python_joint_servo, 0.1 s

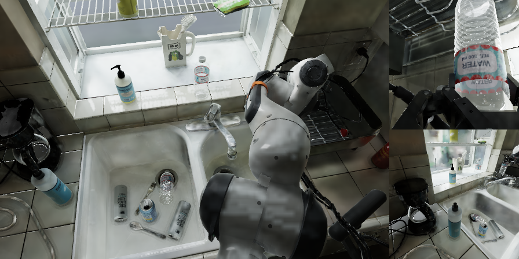R joints -23 24 -9 -90 17 161 -17, 726 -433 233, 65 -32 -69, 45 89 1, 62. Camera 61 36 885, 59 -7 -80, -13 -99 -1
arm.servo_j([-0.405, 0.425, -0.154, -1.568, 0.297, 2.804, -0.288])
arm.gripper.move(0.062)

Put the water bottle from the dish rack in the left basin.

arm.servo_j([-0.370, 0.391, -0.212, -1.466, 0.229, 2.638, -0.217])
arm.gripper.move(0.045)
